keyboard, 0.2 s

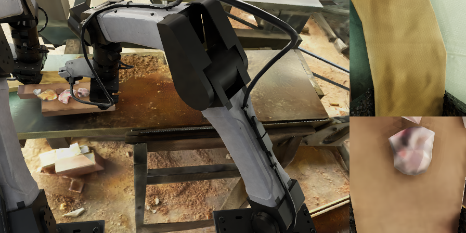R -171 523 438, -23 97 5, -11 -8 99, 87. L -388 543 503, -26 97 -3, -13 -1 99, 61. Camera 564, 3 82 57, 100 -4 0

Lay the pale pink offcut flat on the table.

R> w1 x41 L> w1 x3
